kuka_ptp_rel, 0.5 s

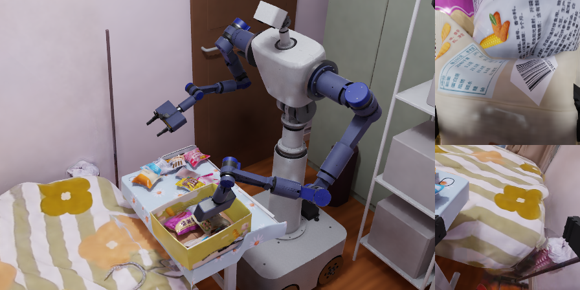R joints -111 67 109 -135 23 32 -10, 444 -437 125, 93 -1 -37, 11 -96 28, 82. L joints 25 84 -50 -72 -53 90 49, 542 195 79, 2 -42 -91, -100 -3 0, 57. Camera 1245 1294 1315, -46 -68 -56, -83 56 0

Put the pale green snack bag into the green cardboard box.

L: PTP_REL {A1 1.23, A2 0.84, A3 -0.71, A4 1.91, A5 1.43, A6 -0.96, A7 1.57}
L: GRIP(54.4)
